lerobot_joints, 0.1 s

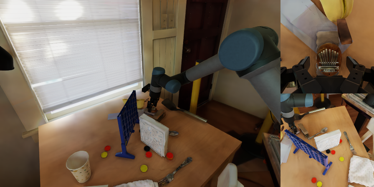R joints -208 -44 80 -135 -86 -21, 744 -225 44, 17 -2 -98, -11 -99 0, 75. Camera 424 532 591, 42 -78 -46, -89 -45 -6
{"j1.pos": -208.0, "j2.pos": -44.3, "j3.pos": 79.7, "j4.pos": -134.7, "j5.pos": -86.4, "j6.pos": -21.3, "grip.pos": 88}

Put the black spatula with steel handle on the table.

{"j1.pos": -208.5, "j2.pos": -46.8, "j3.pos": 79.5, "j4.pos": -131.5, "j5.pos": -86.3, "j6.pos": -21.2, "grip.pos": 53}
